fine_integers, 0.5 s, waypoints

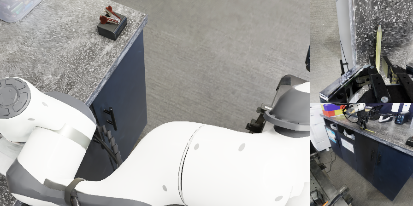R 810 240 17, 25 -6 -97, 97 4 25, 15. Camera 405 378 798, 24 -42 -88, -87 -49 0
80973,24022,1663,20309,20899,1957,1507

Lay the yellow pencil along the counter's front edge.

79617,22834,6401,19881,21402,1950,3386
